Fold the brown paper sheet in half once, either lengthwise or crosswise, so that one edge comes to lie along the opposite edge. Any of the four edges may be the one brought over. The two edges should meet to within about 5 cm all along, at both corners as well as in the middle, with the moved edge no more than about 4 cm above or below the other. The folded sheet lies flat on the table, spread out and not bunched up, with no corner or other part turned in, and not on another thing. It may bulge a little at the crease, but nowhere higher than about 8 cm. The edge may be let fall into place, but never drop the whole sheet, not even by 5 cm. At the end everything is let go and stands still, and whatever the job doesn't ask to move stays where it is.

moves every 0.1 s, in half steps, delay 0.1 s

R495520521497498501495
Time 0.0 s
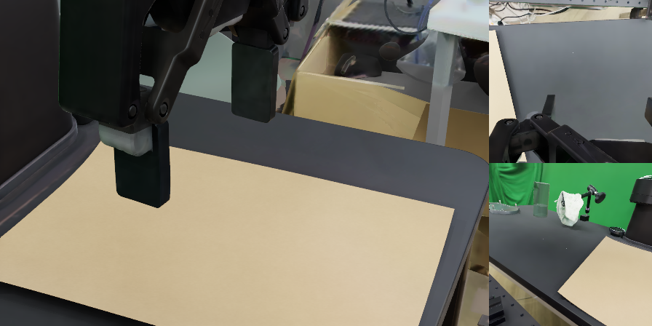C530 R490546327498600497452496412084e601469280

R490540544496498502495
R486544549495498504500
R486556563493496503494
R483560571494496501494
R482566580494494501495
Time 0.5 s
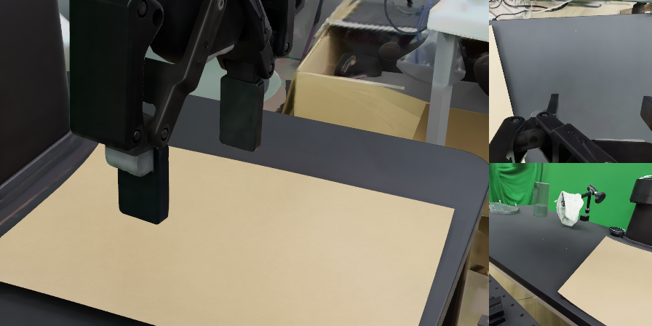C530 R488552332496600494452492412075e596466283

R478570585493494503493
R480572586493494503493
R479572587493494503493
R479572587494494501493
R476570588494494501494
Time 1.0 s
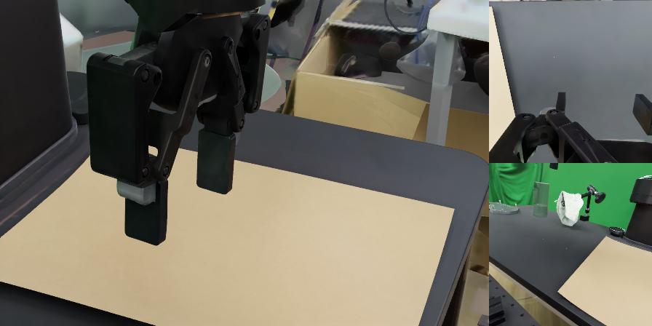C530 R486565345493599488455487412064e584458291

R474568591494494501495
R477546569494496501500
R475548568493496503493
R470550569493496503493
R467556577492496504500
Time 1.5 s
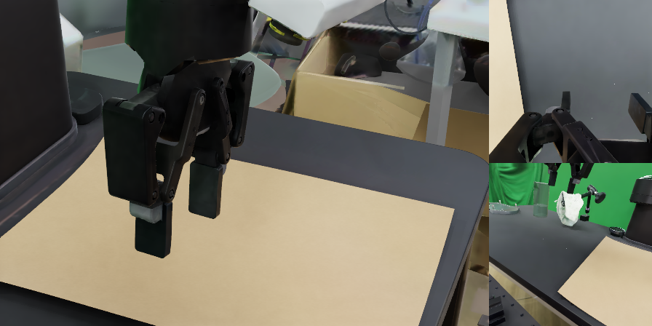C530 R484576357493599485457484411054e569453302

R466564581492496504494
R466570586492494504494
R465574587492494504500
R465576587493494503495
R465580587493494503494
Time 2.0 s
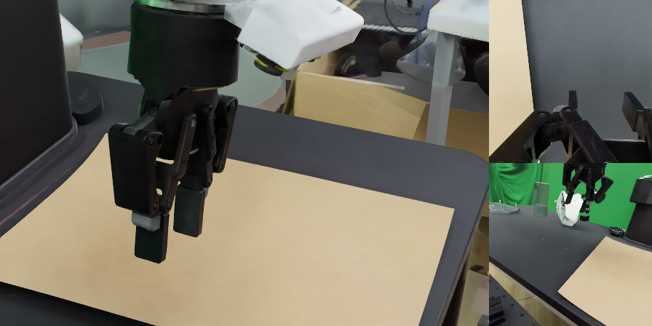C530 R481587369490597479459477412045e552452312

R466582586493494503500
R468586582496496502500
R471590582496496502500
R475586575
R479568563
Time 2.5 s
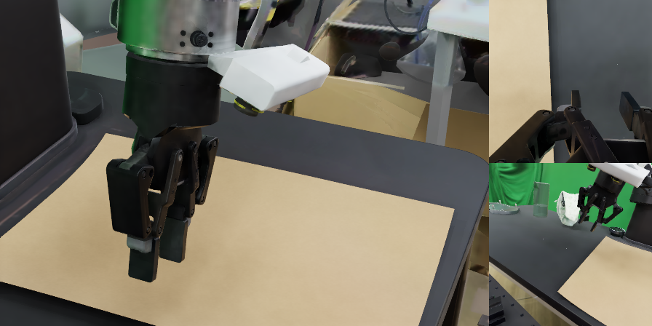C530 R477601380490596474461472412040e533458323

R480558554
R478548546499498504500
R477542540
R480536537
R482532534
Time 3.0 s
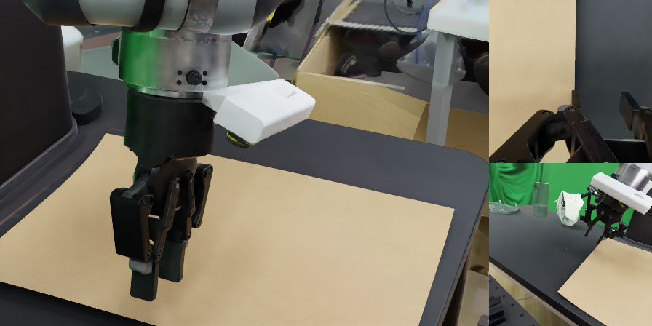C530 R476611386490596473462471412040e522464330

R482526529
R482522526
R483520525
R484520523501498506500
R486520524
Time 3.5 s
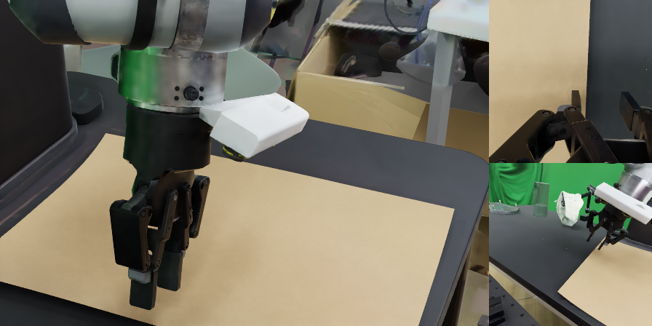C530 R475615389491596472462471412040e518467334

R487514523
R486510520
R486504517
R485502514
R487500513
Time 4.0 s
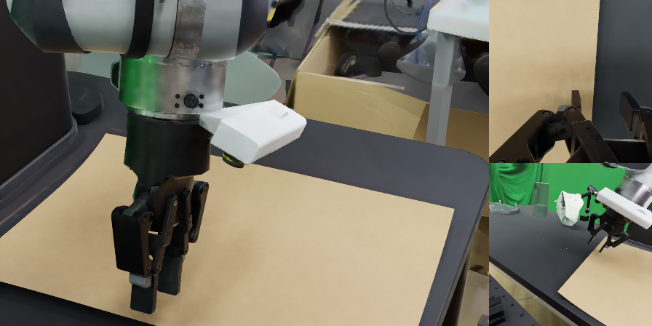C530 R475617390491596472463470412040e517469335

R489500512
R492502512
R494502508
R497502505
hold
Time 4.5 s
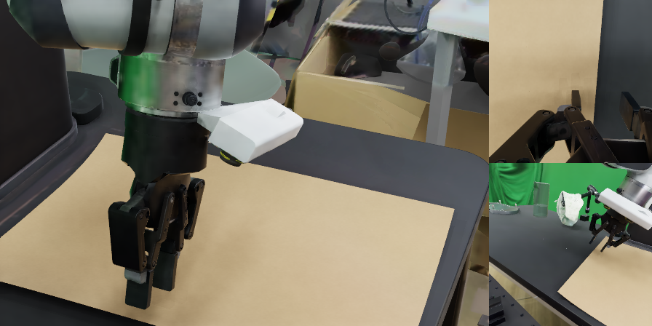C530 R474617392489595472464470412040e517470336

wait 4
R501506498
R501512498
R503514499
R503518499
R502520501
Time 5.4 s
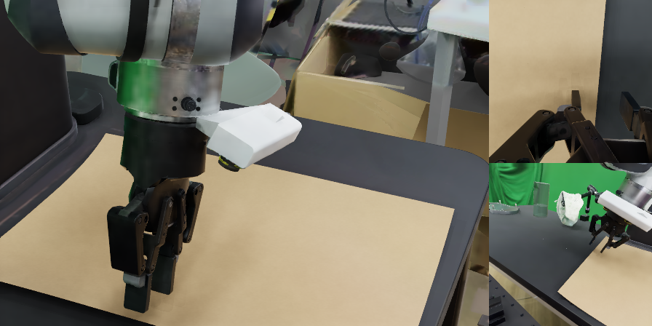C530 R473619392488596473464470412040e516470337

R502516501
R499518502
R499518502
R499516502
R499518502
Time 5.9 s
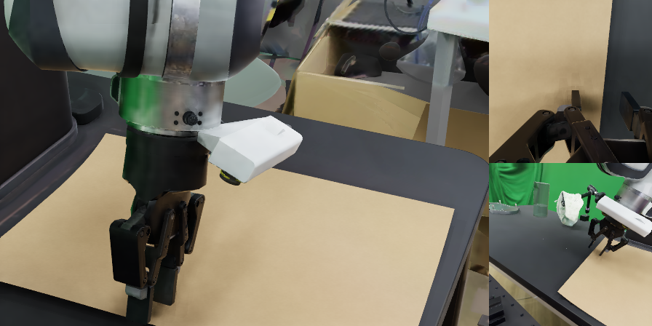C530 R474622391489596473464470412040e514472338

R499518502
R499518502
R501518503
R501520503
R500500500
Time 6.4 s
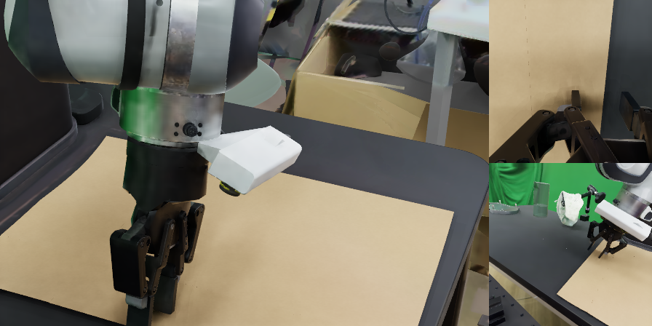C530 R474624391488595473464470412040e513473339

hold
R500498500
hold
R501498498500500500460
R501498498500500500460
R502500497500500500463
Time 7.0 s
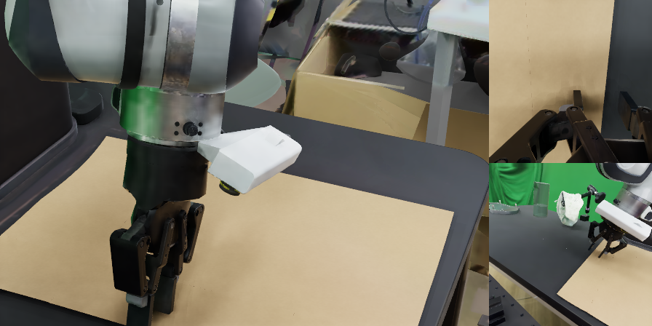C530 R473624392488595473463470412032e513473339

R502500497500500500473
R502500497500500500482
R504500498500500500491
R504500498500500500493
R504500498500500500493
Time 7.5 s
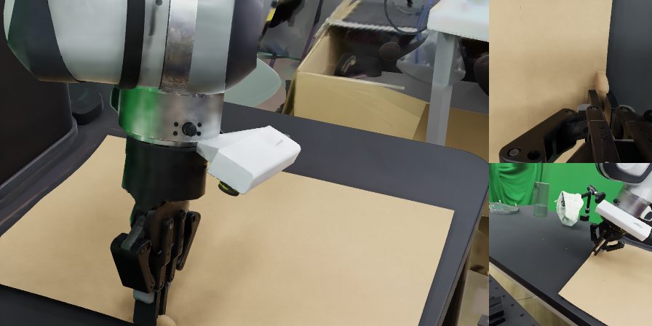C530 R473624391488595473464470412007e513473339

R504500498500500500493
R504500498
hold
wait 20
R501476503
R501452506499500497493
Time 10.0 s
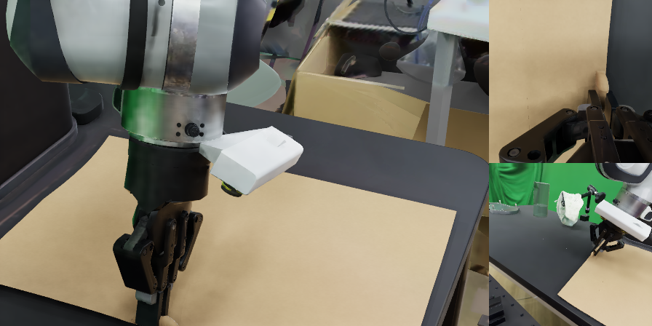C530 R474624391488595473464470412007e514472338

R506410519
R516378530
R526358547
R533352561495502497493
R540368583496502495493
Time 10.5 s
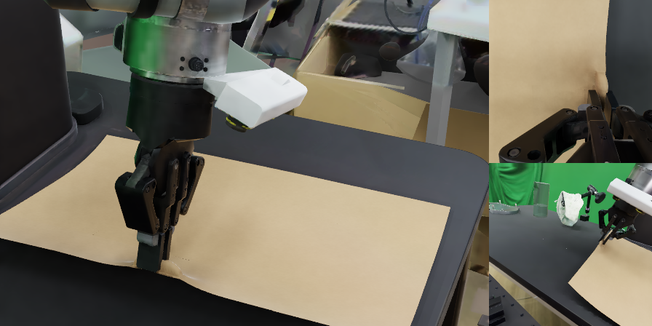C530 R475608397487596474465471411007e521467335

R546388599496502495493
R548422603496502492493
R547450602494502491493
R544470598495500489493
R531490575495498489493
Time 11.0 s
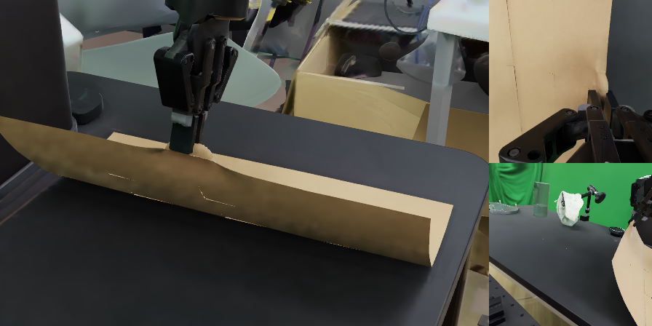C530 R482589413484595474463470412007e529463335

R531506579495496489493
R532516585495494489493
R537518598495494489493
R533518583497496491493
R532526585497496491493
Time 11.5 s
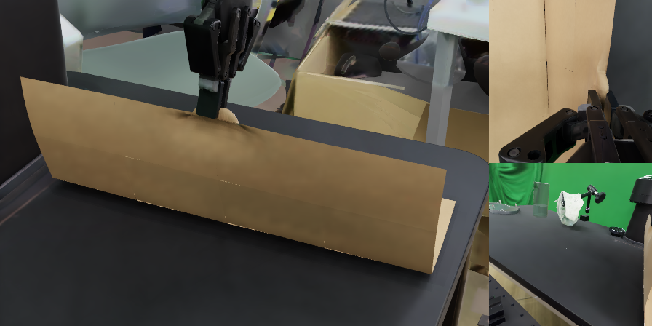C530 R488587426485595474463470412007e528467342

R530536584496496492493
R530542591496496492493
R523538576495496494493
R520552574493498495493
R518564573493498495493
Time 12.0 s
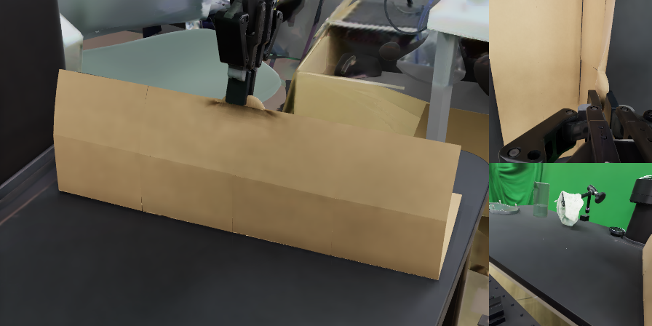C530 R494591439487596475463472411007e525474351

R519576576493498495493
R513568560493496495493
R510578553493496495493
R506584548492496497493
R505584549492498497493
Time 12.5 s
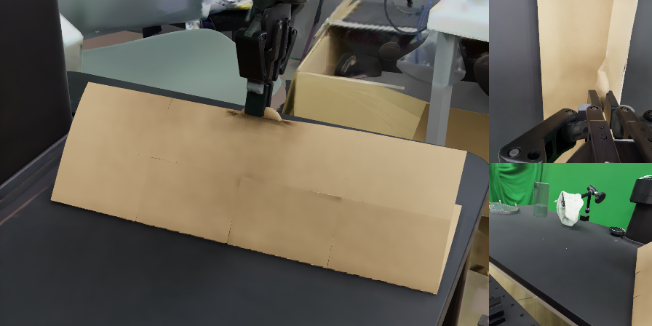C530 R499600449488596475463472411007e524484360

R502572543494498498493
R501566534494498498493
R496560527494498498493
R494554520495496497493
R493548517
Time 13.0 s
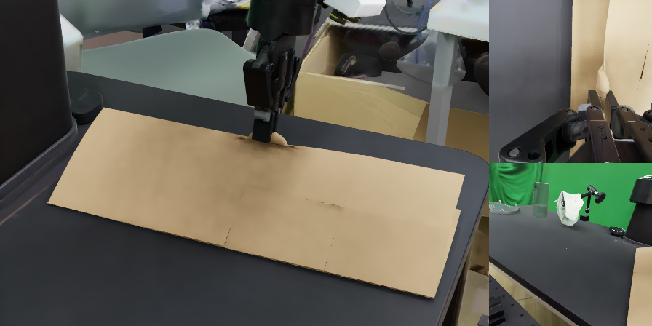C530 R501611455488596474463471412007e524493366

R491544516
R493540514
R494536515
R495536514
R495536514
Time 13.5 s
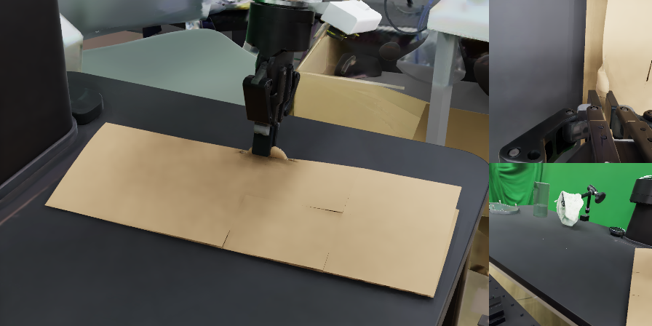C530 R501616456489596473463471412007e523497369

R495534514
R494528513
R495524511
R493520510
R493518510
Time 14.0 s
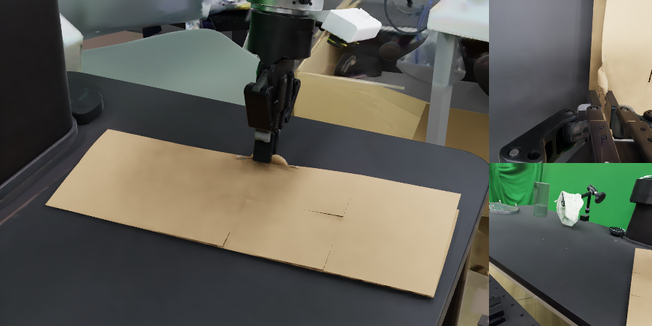C530 R501619456489596473463471412007e523499370

R493518510
R494518508
R494516505
R495512504
R497504501
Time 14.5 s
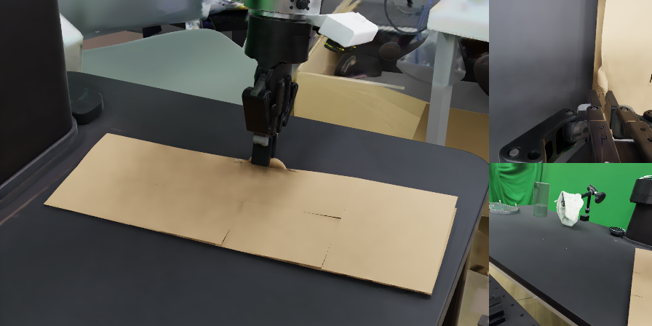C530 R501621457489596473464471412007e523501371

hold
hold
hold
hold
hold
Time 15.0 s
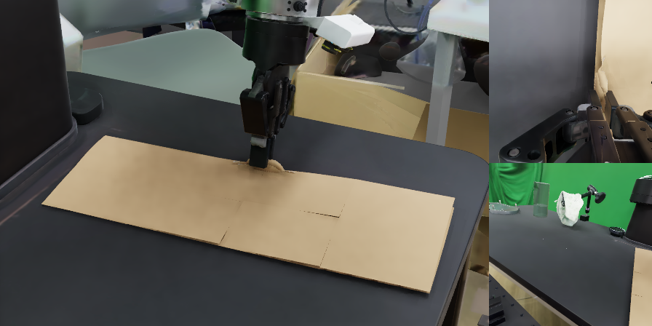C530 R500621458489595472464470412007e523502371

hold
hold
hold
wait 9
R499496497500500500527
R499494497500500500527
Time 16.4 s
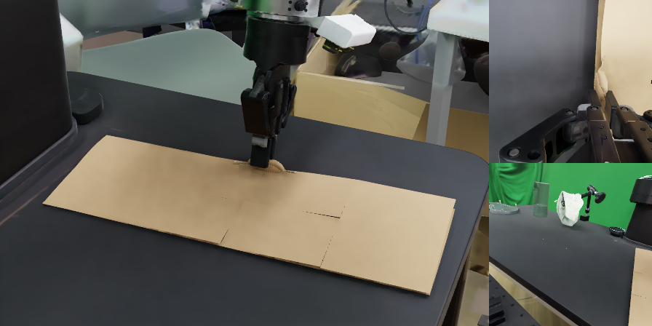C530 R501621458489595472464470412008e523502371

R499490497500500500526
R499486497500500500517
R499468497500500500533
R499450497500500500525
R501414496500500500540
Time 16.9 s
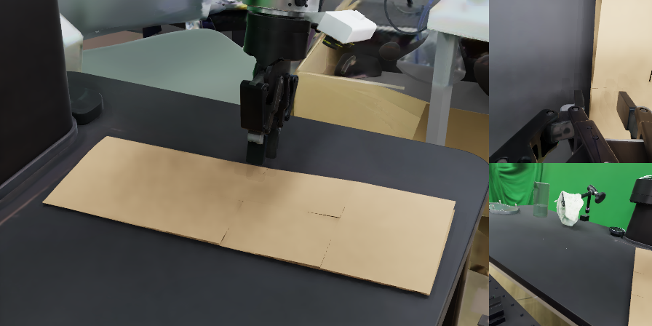C530 R500619458489595472463470412039e523501371

R501384496500500500540
R503372492500500500532
R506370492499498497523
R508412488501498496514
R510454490501498496506
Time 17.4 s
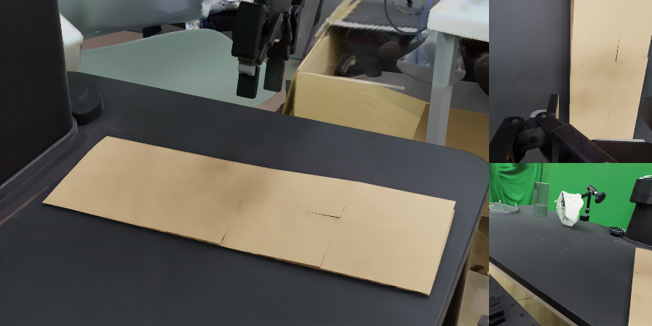C530 R499599459486595472463469412081e525493367

R510490490
R511508491499498494500
R510512492499498494500
R509508497500496493500
R506504499
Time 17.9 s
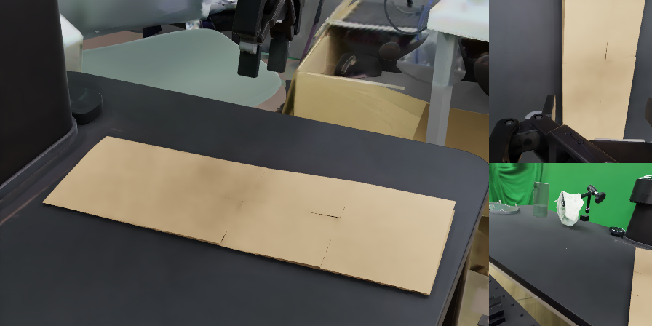C530 R500595458487595472463469412084e526490366

hold
hold
R499500504
R499500504
R499500504
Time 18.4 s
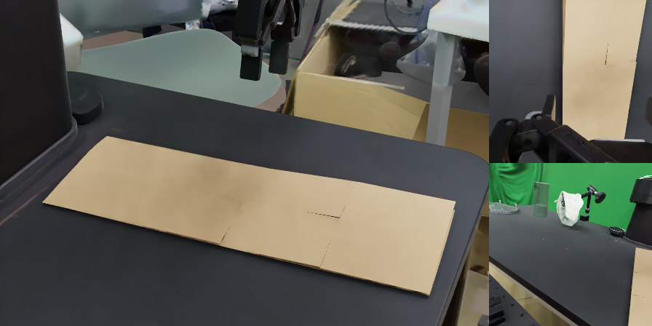C530 R500595457490595472464470412084e526490365

R499500504
R499500504
R499500504
R499500504
R499500504
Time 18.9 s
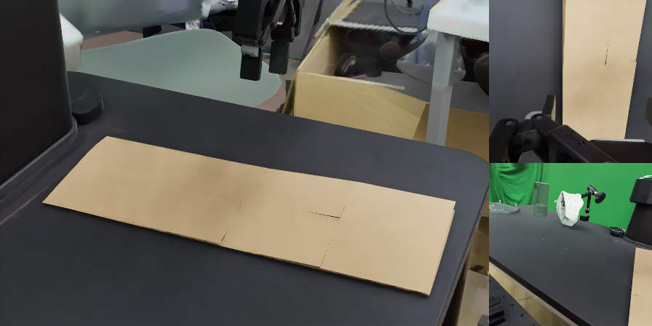C530 R500595457490595472464470412084e526490365

R499500504
R499500504
hold
hold
hold
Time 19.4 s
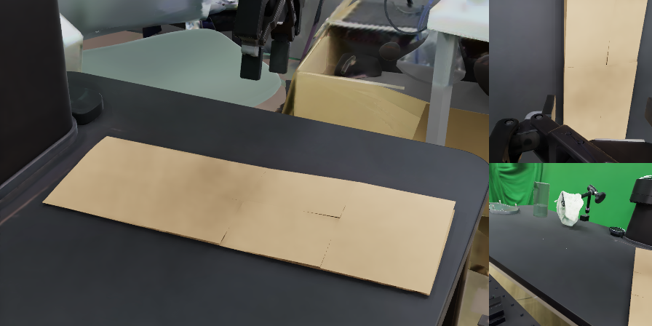C530 R501595457490595472464470412084e526490365

hold
hold
hold
hold
hold
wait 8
done
